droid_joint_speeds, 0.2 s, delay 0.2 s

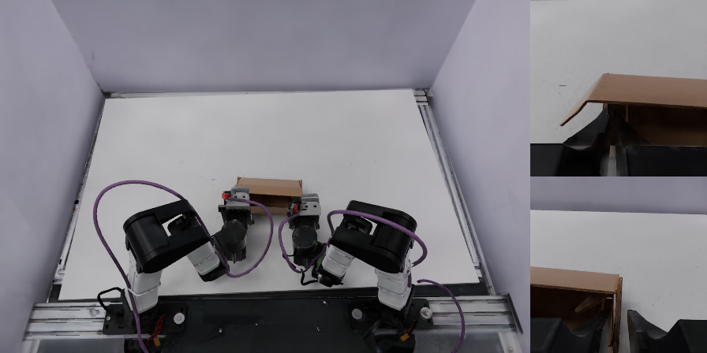R joints 59 109 21 82 61 3, 293 -100 73, 100 -3 -6, -3 -100 3, 17. L joints -59 113 26 83 -57 -4, 309 73 77, 100 -3 -4, -3 -100 2, 1. Camera -176 -4 969, 52 0 -85, -2 -100 -1

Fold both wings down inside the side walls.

[0.32, -0.17, -0.11, -0.18, 0.35, 0.12, 0.81, 0.01, 0.00, 0.00, -0.01, -0.02, 0.00, 1.00]
